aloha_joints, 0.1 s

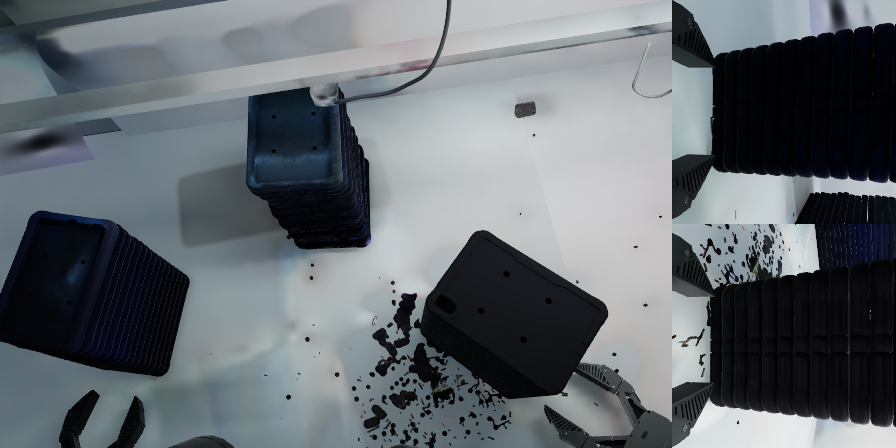R joints 26 -25 -10 -101 -12 -11 74, 310 -164 28, 27 91 -31, 96 -28 0, 81. L joints 74 25 9 -73 71 -66 -35, -3 558 29, 91 25 -32, 26 -96 0, 81. Camera 135 55 960, 31 25 -92, 39 -92 -12
[1.291, 0.434, 0.149, -1.277, 1.236, -1.157, -0.614, 0.76, 0.448, -0.434, -0.167, -1.755, -0.210, -0.188, 1.294, 0.75]

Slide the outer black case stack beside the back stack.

[1.272, 0.437, 0.156, -1.253, 1.266, -1.147, -0.644, 0.75, 0.448, -0.434, -0.167, -1.755, -0.210, -0.188, 1.294, 0.75]
